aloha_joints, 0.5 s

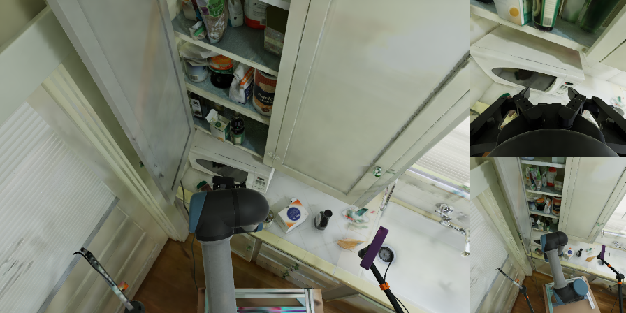R joints -173 -32 114 -216 -112 5, 633 118 321, 68 -29 -67, -21 -96 20, 85. Camera 50 111 1729, 45 0 -89, 0 -100 0
[-3.023, -0.557, 1.997, -3.772, -1.954, 0.094, 1.00]

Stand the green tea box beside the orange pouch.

[-2.881, -0.608, 1.641, -3.496, -2.091, 0.348, 1.00]
